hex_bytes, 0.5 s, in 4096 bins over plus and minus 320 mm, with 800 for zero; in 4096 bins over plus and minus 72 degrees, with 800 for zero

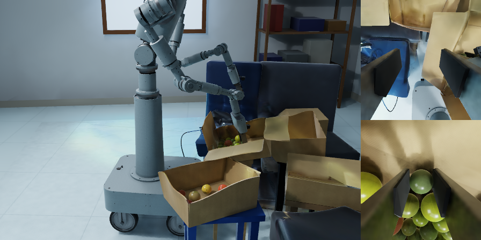R 370 868 1996, 28 96 0, 13 -4 -99, 31. L 373 634 2206, 40 92 -4, -11 0 -99, 57. Base. Head -24 71. Camera 1027, 0 34 94, 100 0 0

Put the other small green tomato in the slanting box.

80A80B80A7F98047F87D68008008008008008005FA800800800800800
